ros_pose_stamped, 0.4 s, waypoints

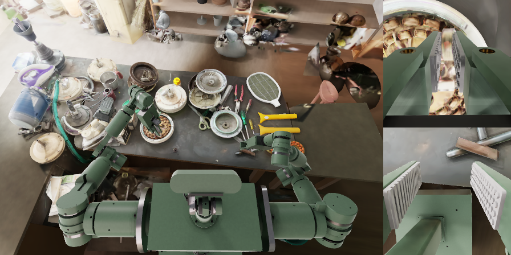R 363 -228 192, 27 15 -95, -4 -98 -17, 48. L 506 238 89, -10 -18 -98, -87 49 0, 11. Camera -94 17 1238, 48 3 -88, 1 -100 -2
right_pose: {position: {x: 0.3629, y: -0.2278, z: 0.1922}, orientation: {x: -0.987, y: 0.033, z: -0.134, w: 0.082}}
right_gripper: {position: 0.0482}
left_pose: {position: {x: 0.5057, y: 0.2384, z: 0.0894}, orientation: {x: 0.502, y: -0.859, z: 0.053, w: 0.089}}
left_gripper: {position: 0.0108}

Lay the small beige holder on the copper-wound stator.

right_pose: {position: {x: 0.3627, y: -0.2273, z: 0.1920}, orientation: {x: -0.987, y: 0.033, z: -0.134, w: 0.082}}
right_gripper: {position: 0.0494}
left_pose: {position: {x: 0.5053, y: 0.2382, z: 0.0838}, orientation: {x: 0.502, y: -0.859, z: 0.052, w: 0.088}}
left_gripper: {position: 0.0000}
